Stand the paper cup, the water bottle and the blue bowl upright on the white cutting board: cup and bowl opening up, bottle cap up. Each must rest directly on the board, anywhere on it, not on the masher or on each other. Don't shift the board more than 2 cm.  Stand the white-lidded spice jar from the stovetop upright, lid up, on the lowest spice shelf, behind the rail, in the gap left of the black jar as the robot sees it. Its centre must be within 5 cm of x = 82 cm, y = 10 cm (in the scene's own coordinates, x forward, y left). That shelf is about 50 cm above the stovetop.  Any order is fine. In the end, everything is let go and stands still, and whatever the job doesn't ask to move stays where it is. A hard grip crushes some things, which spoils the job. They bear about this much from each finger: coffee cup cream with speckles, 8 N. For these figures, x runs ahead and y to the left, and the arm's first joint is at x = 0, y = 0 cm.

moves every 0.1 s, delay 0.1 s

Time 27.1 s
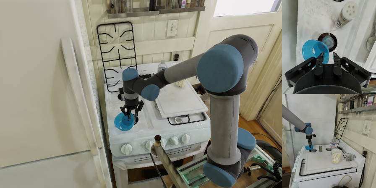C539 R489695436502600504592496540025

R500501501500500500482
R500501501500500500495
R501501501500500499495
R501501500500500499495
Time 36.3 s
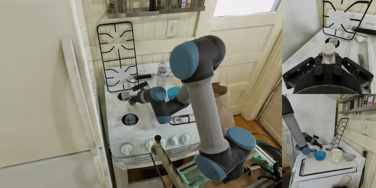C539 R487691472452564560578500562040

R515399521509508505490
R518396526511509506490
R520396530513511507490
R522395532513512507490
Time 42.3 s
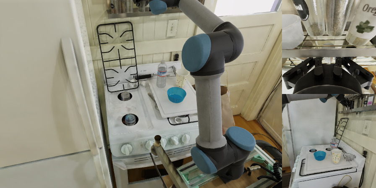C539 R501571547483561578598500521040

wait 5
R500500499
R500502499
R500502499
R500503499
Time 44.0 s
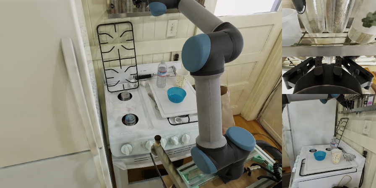C539 R500573547483561578598500521040

R500499500
hold
hold
hold
hold
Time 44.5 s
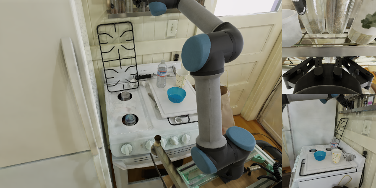C539 R500572547483561578598500521040

R500500500500500500514
R500500500500500500511
R500500500500500500511
R500499500500500500511
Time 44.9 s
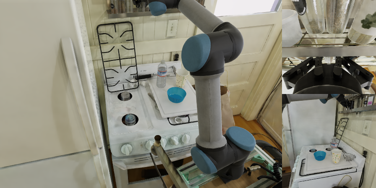C539 R500572547483561577598500521041

R502499490500500500509
R505499481
R507498470
R509496462
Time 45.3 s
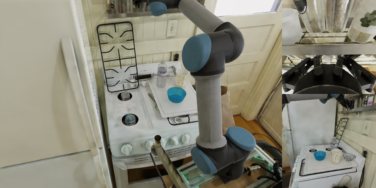C539 R501573546483561577598500521051

R512494450
R514493440
R515493435
R515494433
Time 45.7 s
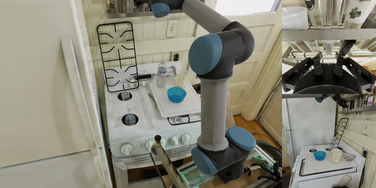C539 R503572535483561577598500521051

R512495448
R508497464
R505498479
R503498488
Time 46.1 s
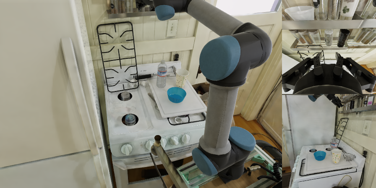C539 R506571523483561577598500521051

R502498494
R501498496
R501498497
R500499498
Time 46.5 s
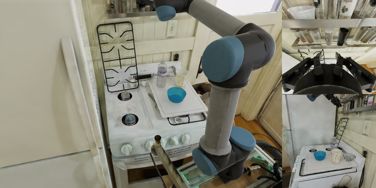C539 R506571521483561577598500521051

hold
hold
hold
hold
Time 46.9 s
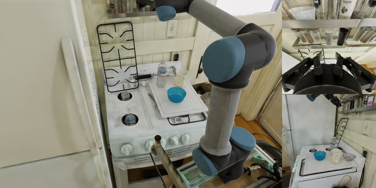C539 R506570520483561578598500521051

hold
hold
hold
hold
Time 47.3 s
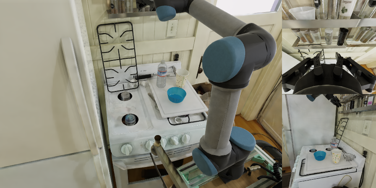C539 R506570520483561578598500521051

hold
hold
hold
hold
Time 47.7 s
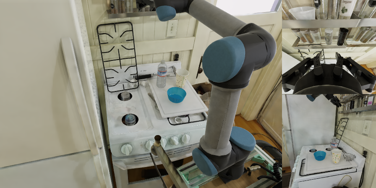C539 R506570520483561578598500521051

hold
hold
hold
hold
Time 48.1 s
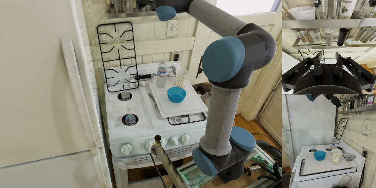C539 R506570520483561578598500521051

done
